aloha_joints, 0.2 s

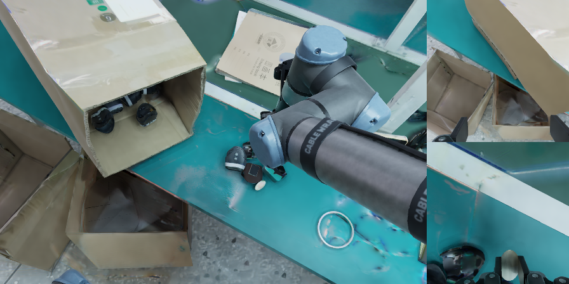R joints -65 -99 -122 -49 90 30, 479 -230 61, 1 0 -100, -9 -100 0, 21. L joints -45 -52 -110 -86 71 42, 368 361 419, 48 2 -88, 0 -100 -2, 88. Camera 97 -16 756, 47 -5 -88, -6 -100 3
[-0.783, -0.913, -1.923, -1.502, 1.241, 0.728, 1.00, -1.142, -1.728, -2.121, -0.860, 1.572, 0.522, 0.24]

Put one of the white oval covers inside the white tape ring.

[-0.783, -0.913, -1.923, -1.502, 1.241, 0.728, 1.00, -1.147, -1.657, -2.182, -0.870, 1.572, 0.519, 0.00]
